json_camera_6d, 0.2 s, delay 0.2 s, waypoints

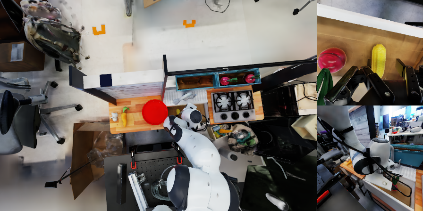R 157 79 1090, -12 5 99, -95 29 -13, 56. Camera 1143, 0 -9 -100
{"arm": {"position": [0.157, 0.079, 1.090], "rotation": [0.294, 0.956, -0.015, -0.948, 0.290, -0.130], "gripper": 0.056}}

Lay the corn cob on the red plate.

{"arm": {"position": [0.161, 0.072, 1.109], "rotation": [0.288, 0.958, -0.001, -0.950, 0.286, -0.125], "gripper": 0.056}}
